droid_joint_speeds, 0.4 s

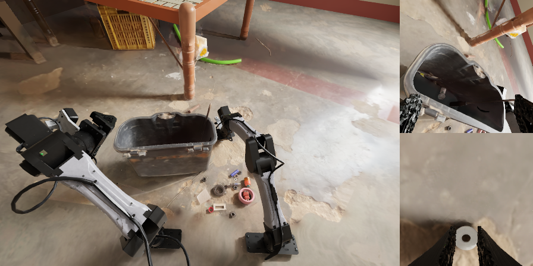R joints 18 144 122 -51 -1 -1, 523 -52 16, 26 10 -96, 34 -94 -1, 24. L joints 58 74 106 -84 52 -10, 236 361 427, 87 -9 -49, 34 -62 71, 94. Camera -101 56 850, 62 2 -78, 4 -100 1

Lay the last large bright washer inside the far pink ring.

[-0.19, -0.62, -0.61, 0.25, -0.08, -0.21, 0.82, 0.00, 0.00, 0.00, 0.00, 0.00, 0.00, 0.00]
